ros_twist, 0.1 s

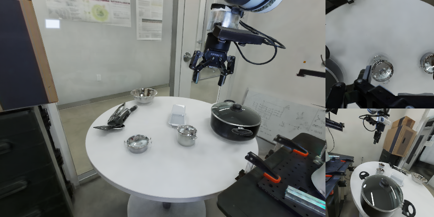R 394 120 332, 0 15 -99, 40 91 13, 86. Camera 38 551 499, 74 -51 -44, -56 -83 2

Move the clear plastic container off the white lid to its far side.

twist: {linear: {x: 0.060, y: -0.024, z: -0.037}, angular: {x: -0.06, y: -0.05, z: -0.08}}
gripper: {position: 0.086}
